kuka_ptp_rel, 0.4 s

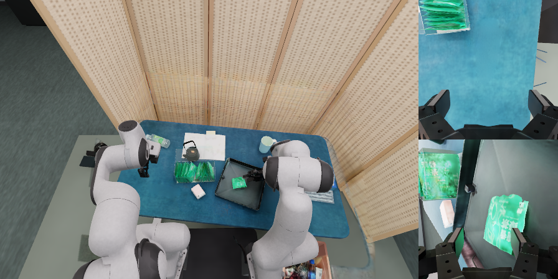R joints 16 23 -27 -137 67 108 -116, 412 -160 69, -10 82 -57, 8 -56 -82, 52. L joints 7 -39 12 -151 7 112 59, 319 367 305, -1 -3 -100, -100 0 1, 85. Camera -133 48 1233, 57 3 -82, 8 -100 2

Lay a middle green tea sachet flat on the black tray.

R: PTP_REL {A1 -2.10, A2 -7.08, A3 -3.43, A4 1.12, A5 -8.66, A6 -3.99, A7 5.71}
R: GRIP(84.8)
